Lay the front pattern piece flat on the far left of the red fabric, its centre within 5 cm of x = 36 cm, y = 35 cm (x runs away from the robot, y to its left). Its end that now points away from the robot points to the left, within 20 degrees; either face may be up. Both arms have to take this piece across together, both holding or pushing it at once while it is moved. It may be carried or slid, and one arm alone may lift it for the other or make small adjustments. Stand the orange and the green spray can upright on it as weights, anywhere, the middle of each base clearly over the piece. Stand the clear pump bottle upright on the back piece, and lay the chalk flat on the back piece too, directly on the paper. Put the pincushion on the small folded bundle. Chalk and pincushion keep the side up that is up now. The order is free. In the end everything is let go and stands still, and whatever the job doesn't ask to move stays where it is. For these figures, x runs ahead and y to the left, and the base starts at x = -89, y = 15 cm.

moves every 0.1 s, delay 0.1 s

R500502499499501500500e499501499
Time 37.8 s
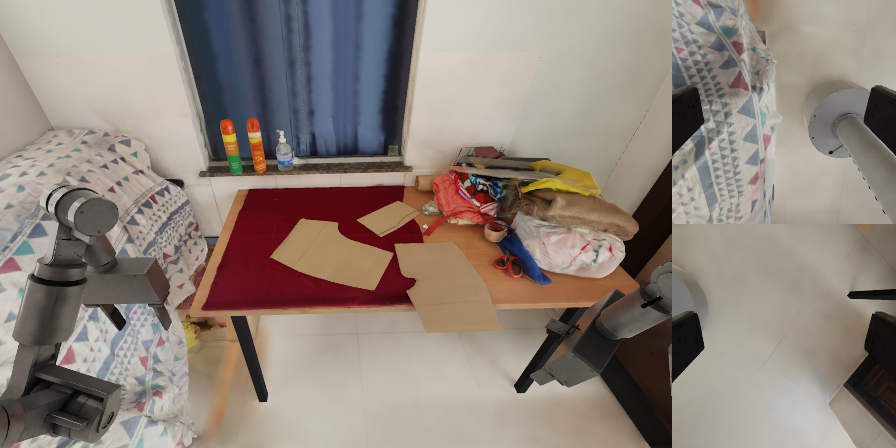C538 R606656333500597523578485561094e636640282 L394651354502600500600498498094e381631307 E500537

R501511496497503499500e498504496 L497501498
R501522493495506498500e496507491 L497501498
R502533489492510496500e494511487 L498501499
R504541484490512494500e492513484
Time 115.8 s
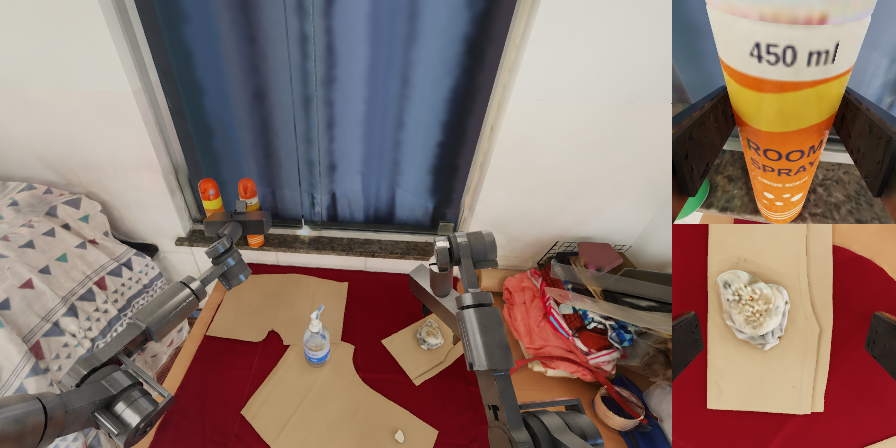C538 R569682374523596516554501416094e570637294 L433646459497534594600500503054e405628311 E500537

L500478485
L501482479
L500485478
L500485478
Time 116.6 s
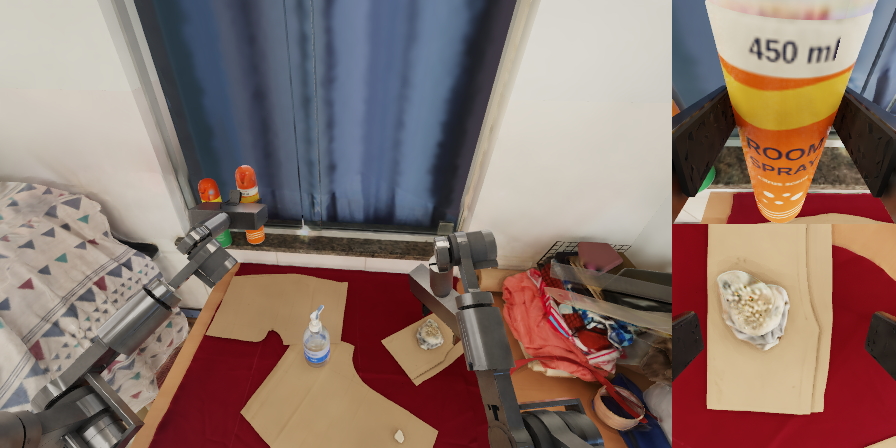C538 R569682374523596516554501416094e570637294 L440627442510534594599500490054e395633306 E500537

hold
hold
hold
L505511497e503505495
L518541489500502500490e510520479
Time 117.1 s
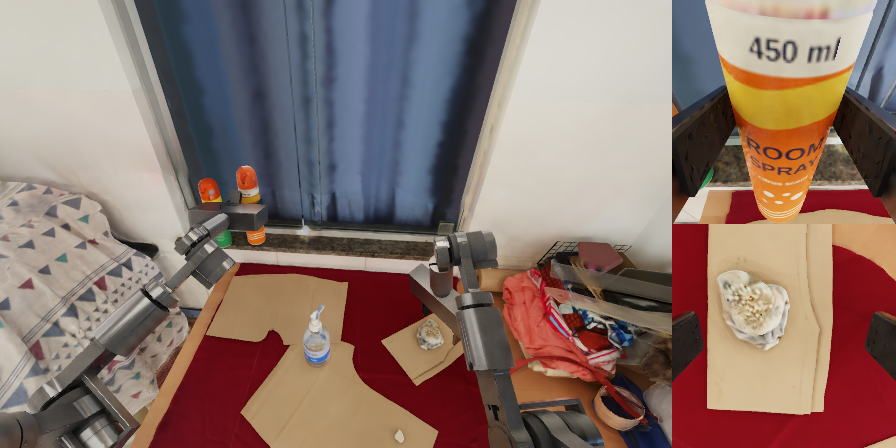C538 R569682374523596516554501416094e570637294 L440628441510533594599500489054e395636303 E500537

L534573475500505501490e518535461
L545589461500507501490e522540449
L547584455499509500490e520534449
L533557465498507500490e513521464
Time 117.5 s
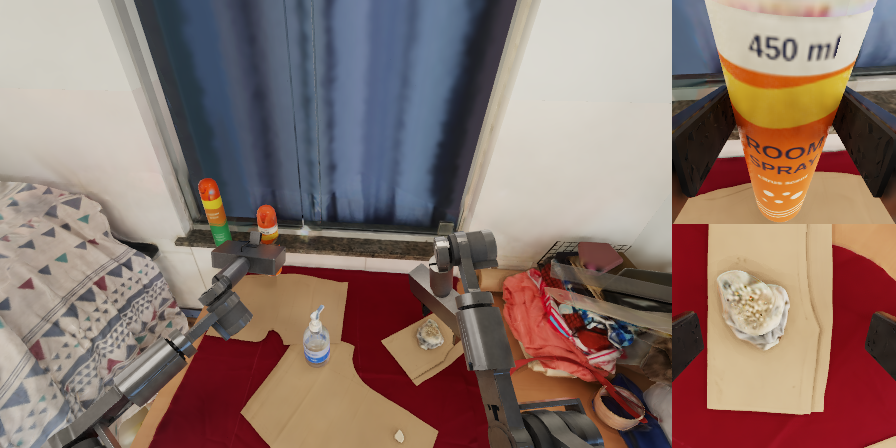C538 R569682374523596516554501416094e570637294 L454658429518534592598500481054e400646291 E500537

L513522485e505508486
L502503497
hold
hold
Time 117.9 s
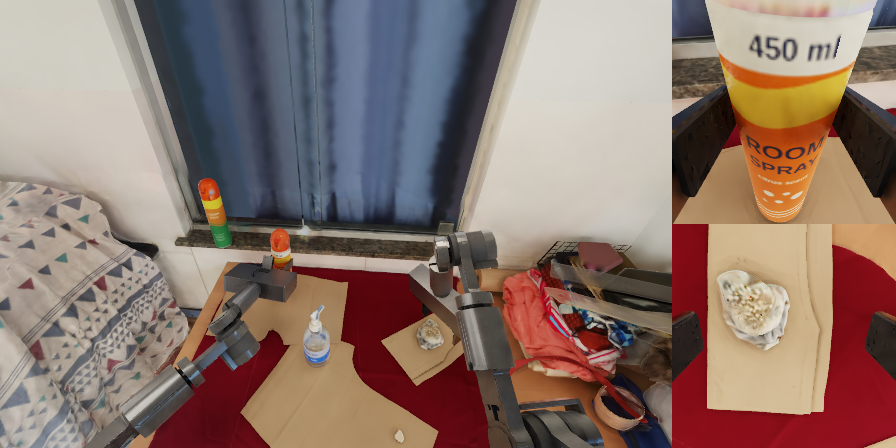C538 R569682374523596516554501416094e570637294 L461668423522535591597500477054e403651283 E500537

hold
L501506500
L500512500
L500514500
L500507500
L501504500
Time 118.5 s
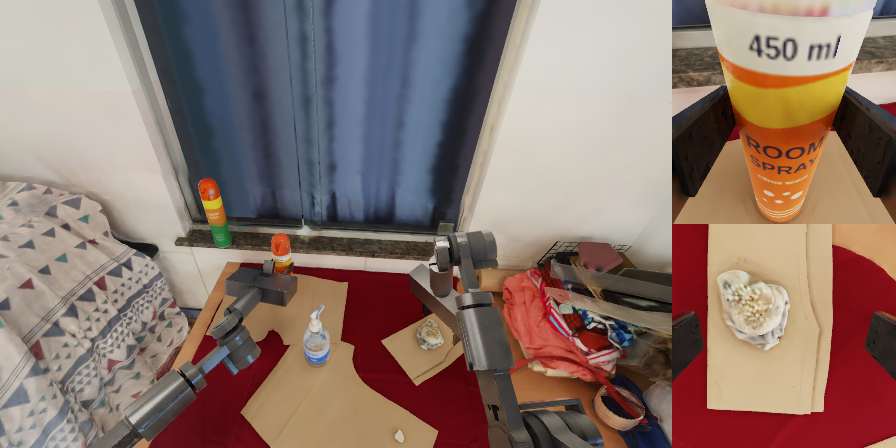C538 R569682374523596516554501416094e570637294 L461672423522535591597500477054e405651282 E500537

L501506500
L500504500500500500528
L500501500500500500528
L500500500500500500514
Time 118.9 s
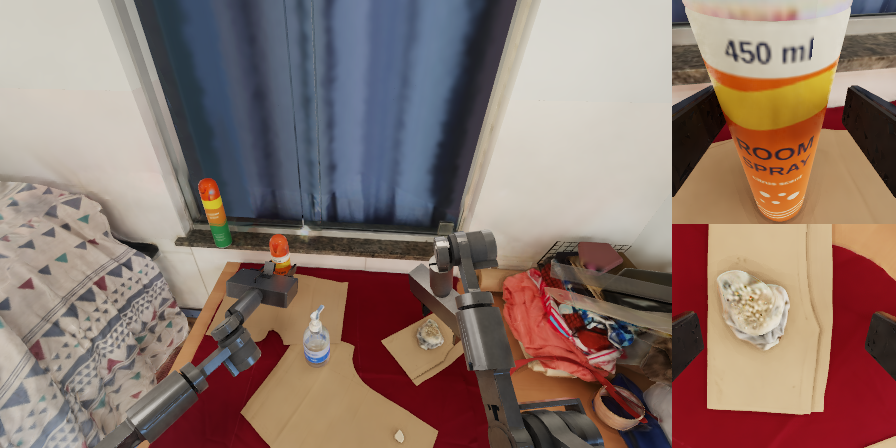C538 R569682374523596516554501416094e570637294 L461673423522535591597500477075e405652281 E500537

hold
hold
hold
L497489487
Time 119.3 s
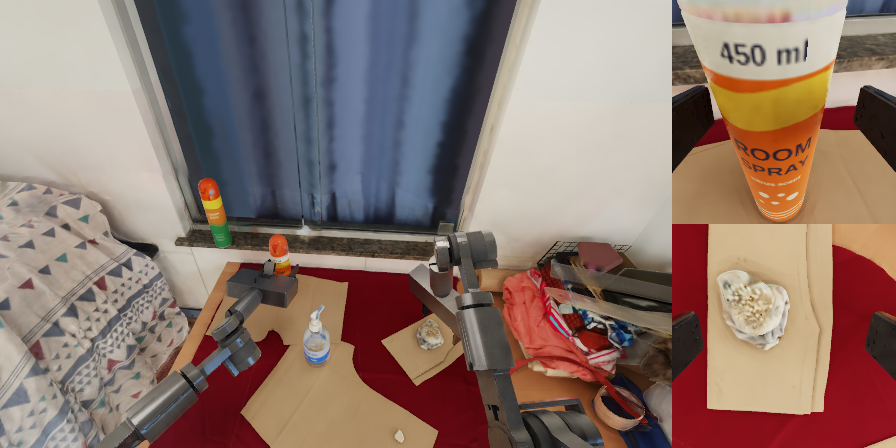C538 R569682374523596516554501416094e570637294 L461673423522534591597500476082e405652281 E500537

L494478474
L493474470
L492476469e477505487
L477475476500492500500e492506486
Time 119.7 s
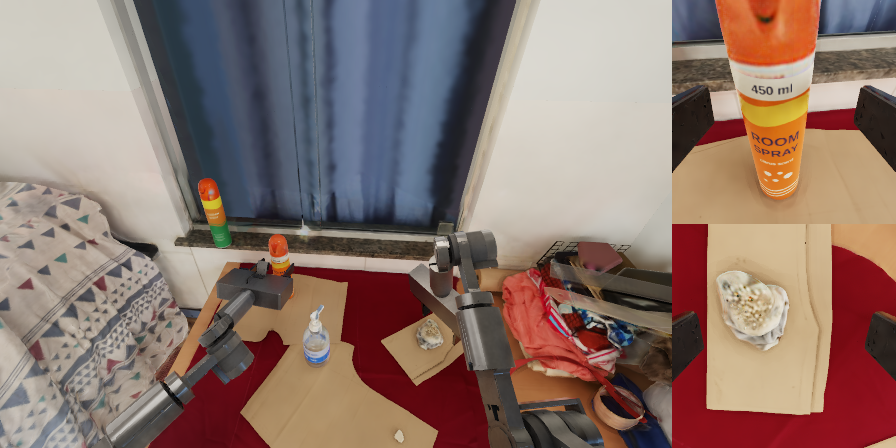C538 R569682374523596516554501416094e570637294 L459663413522534592597500477082e400654276 E500537

L462469484500485500500
L458470485500483500500
L459470485500483500500
L477483491499490500500
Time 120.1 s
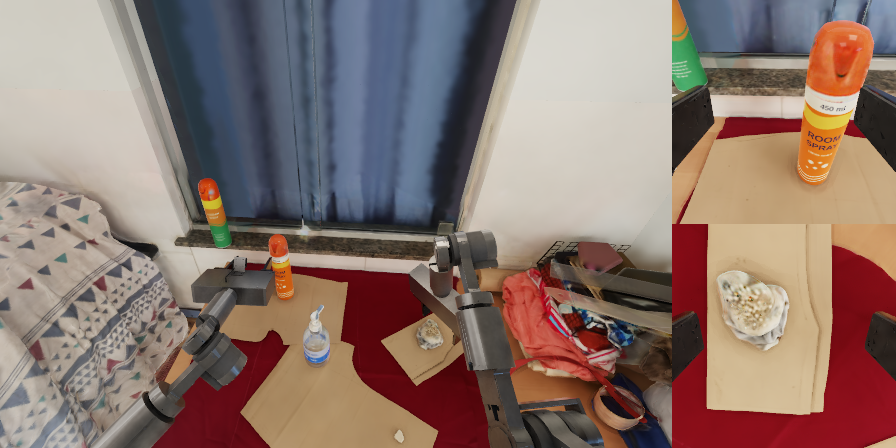C538 R569682374523596516554501416094e570637294 L443651405503534594600500497082e401656272 E500537

L495497498
hold
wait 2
L495501508e498498505
L481501531501498502500e491491521
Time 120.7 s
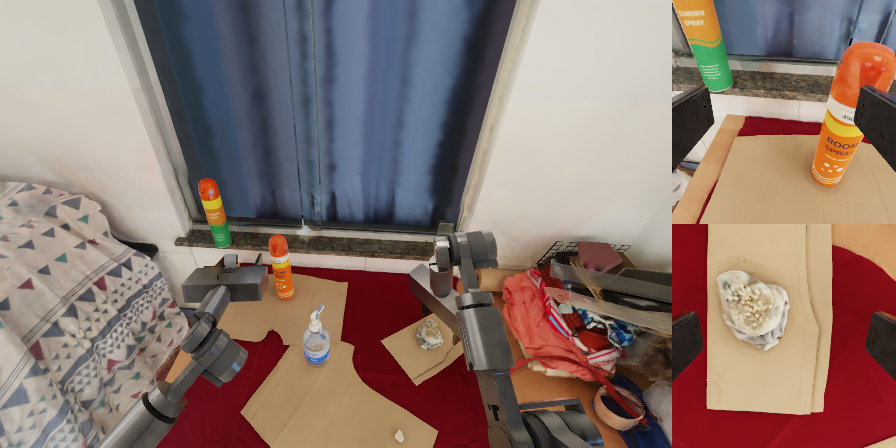C538 R569682374523596516554501416094e570637294 L440648405497534594600500503082e403656273 E500537

L463499556501496503500e484482539
L446495570500495502500e480474549
L436488571500494499500e480470550
L439486558500493498500e483472541
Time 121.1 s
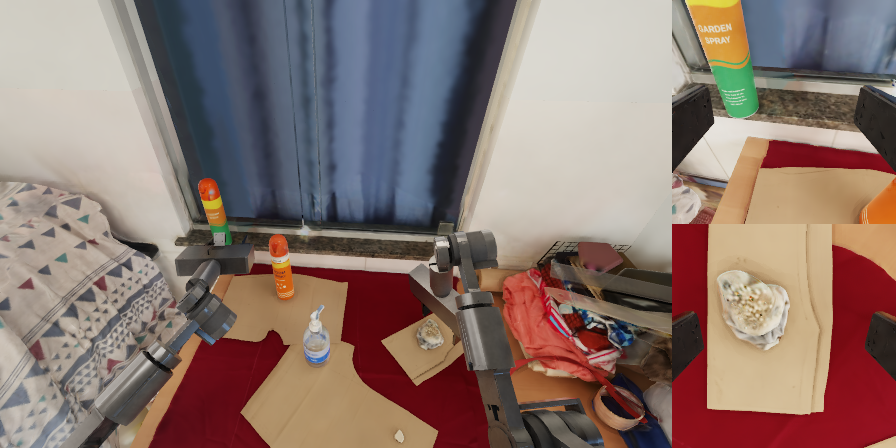C538 R569682374523596516554501416094e570637294 L422648428491534593600502509082e398649286 E500537

L459489536500495498500e489480526
L484492514e495492510
L498497502
hold
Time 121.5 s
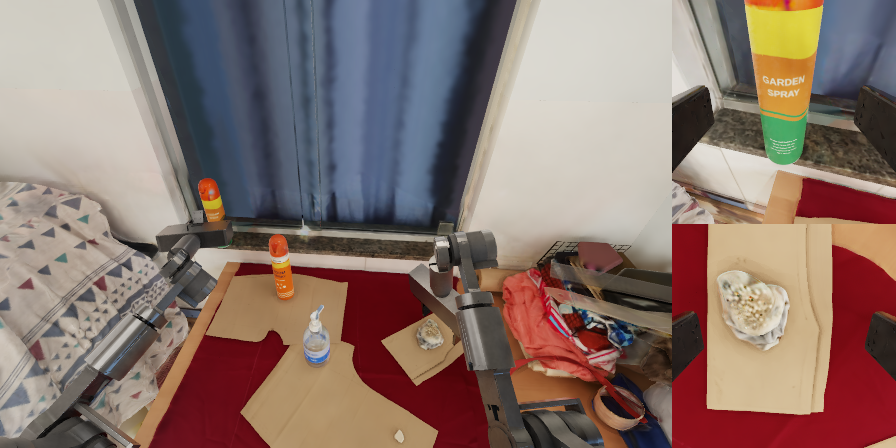C538 R569682374523596516554501416094e570637294 L407643441486534593599500515082e393641297 E500537

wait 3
L499501506
L498502512
L498502514
L499501514
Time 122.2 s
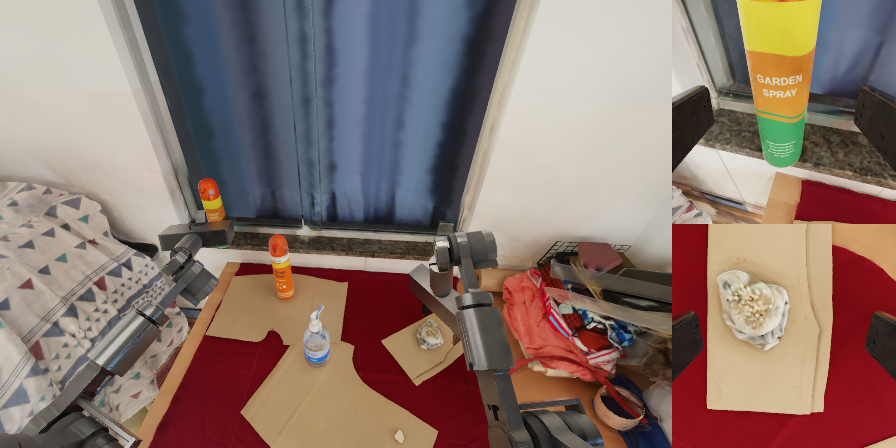C538 R569682374523596516554501416094e570637294 L407645444486535593599500515082e393640299 E500537

L498502513
L498500511
L498500511
L498501513
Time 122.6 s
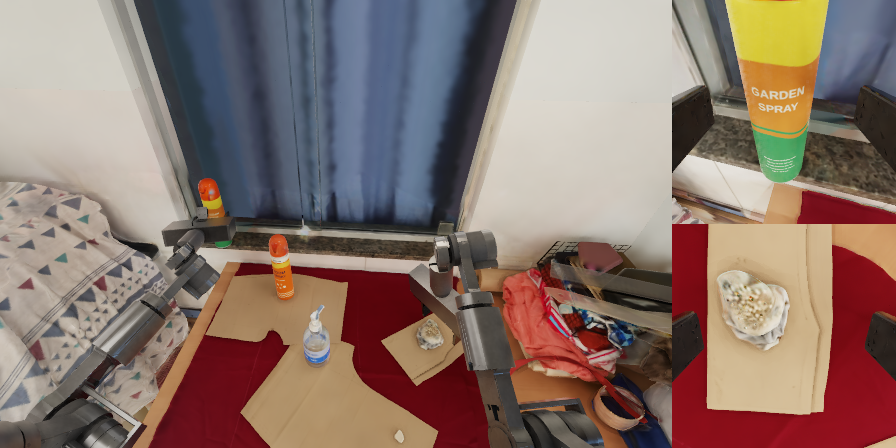C538 R569682374523596516554501416094e570637294 L406646449486535593599500515082e394637302 E500537

L498501514
L498501513
L498501513
L498500514
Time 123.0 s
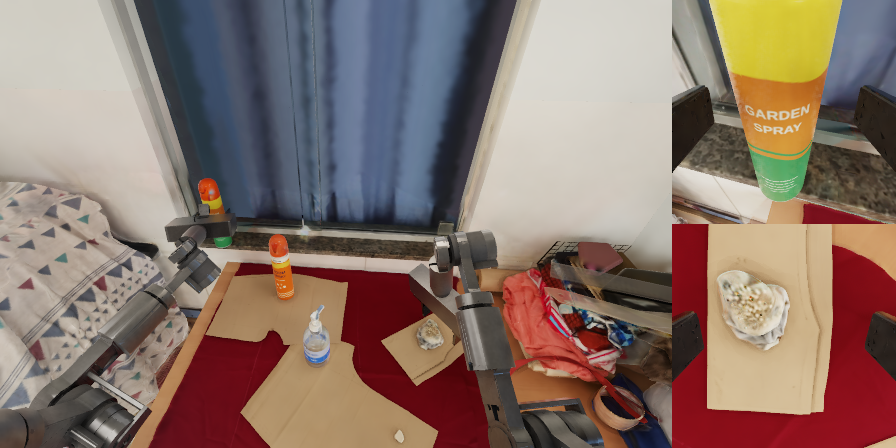C538 R569682374523596516554501416094e570637294 L405647455486535593599500515082e395633306 E500537

L499500512
L499499506501500500492
L499499501501500500492
L500500500500500500484
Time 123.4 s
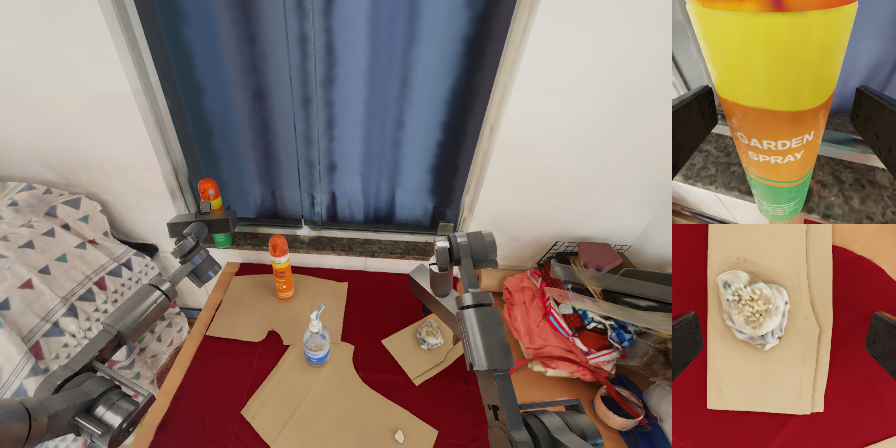C538 R569682374523596516554501416094e570637294 L405647459486534593599500515076e396630309 E500537

L500500500500500500484
L500499500500500500484
L500500500500500500484
L500500500500500500484
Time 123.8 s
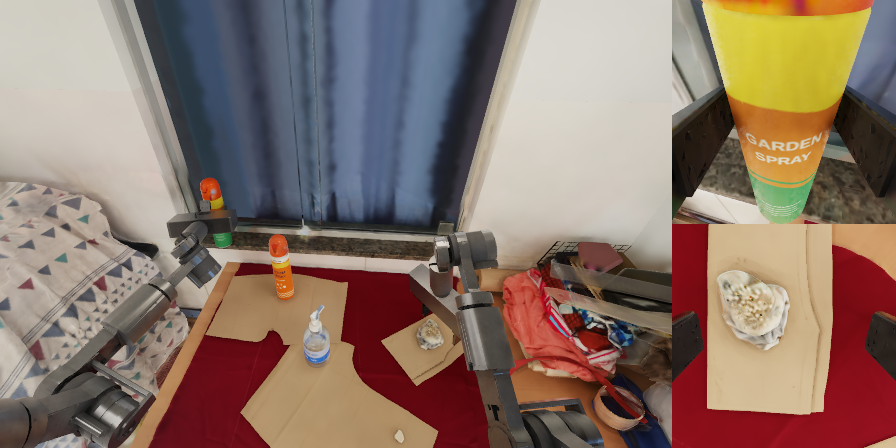C538 R569682374523596516554501416094e570637294 L405647459486534593599500515056e396630309 E500537

L500500500500500500492
L500500500500500500492
L501487495500500500492
L502476490
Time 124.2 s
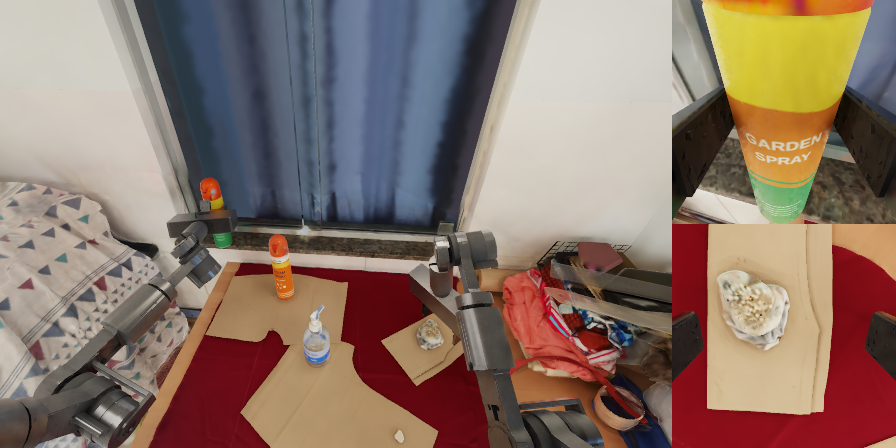C538 R569682374523596516554501416094e570637294 L405646458486534593599500515056e396631309 E500537

L502478485
L502482480
L502484478
L503485478
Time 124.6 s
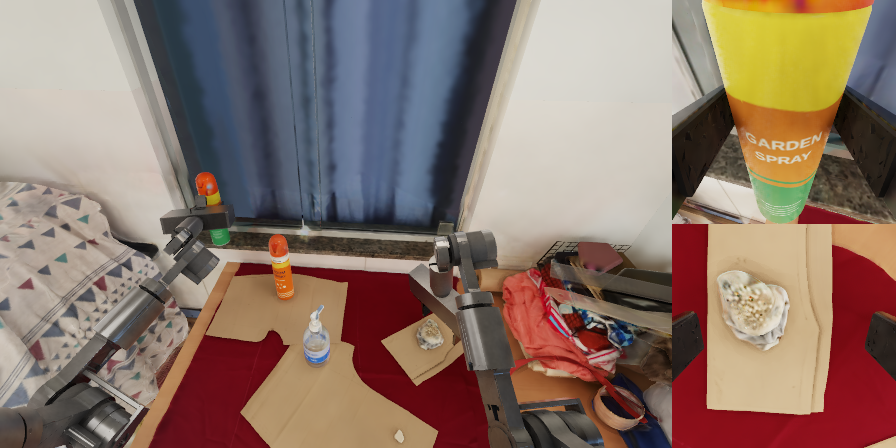C538 R569682374523596516554501416094e570637294 L406638451486535593599499515056e394633306 E500537

L502492488
L500499498
hold
hold
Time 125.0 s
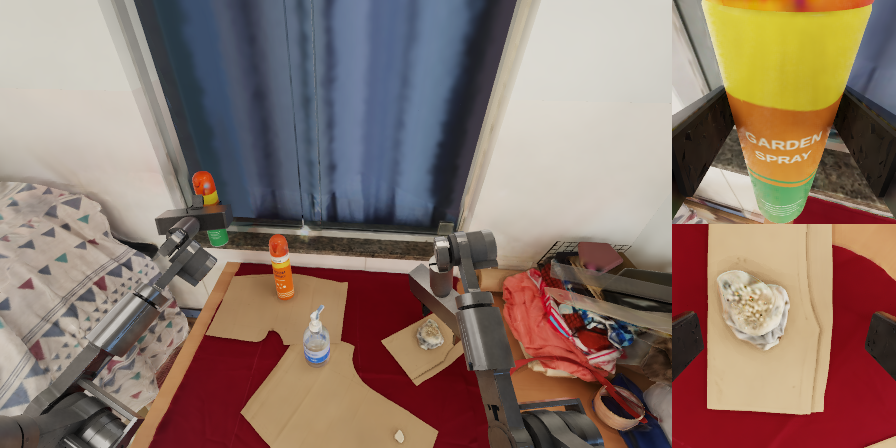C538 R569682374523596516554501416094e570637294 L407635447486535593599499515056e393636302 E500537

hold
L505510493e500506493
L518537476500502501490e500522474
L534565455500505502490e500537453
L544577439499506501490e500541440
L543569437499507500490e501534442
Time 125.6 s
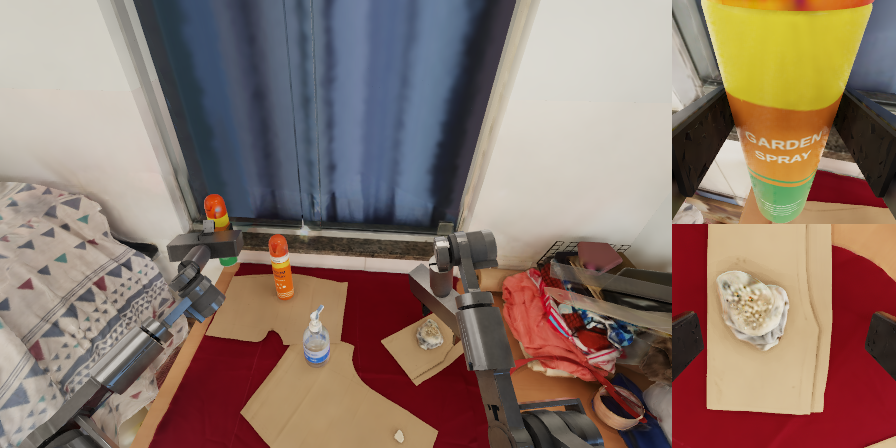C538 R569682374523596516554501416094e570637294 L417652434490534594599500511056e393645291 E500537

L531545455499505499490e500521459
L512519481e501508484
L502502497
hold
